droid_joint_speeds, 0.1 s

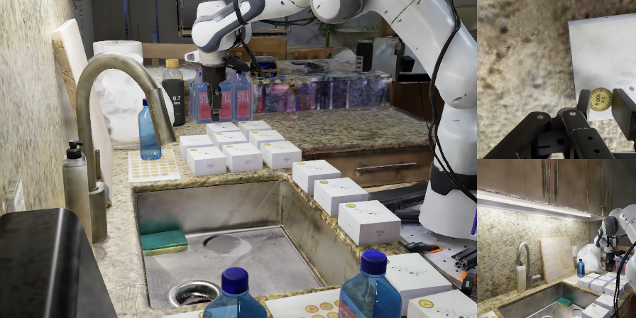R joints -56 46 -14 -73 9 118 -56, 304 -684 72, -3 -2 -100, 22 98 -2, 18. Camera 875 772 459, -39 -87 -32, -91 41 0

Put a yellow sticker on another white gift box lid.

[0.02, 0.01, -0.02, -0.03, 0.04, 0.03, -0.03, 0.91]
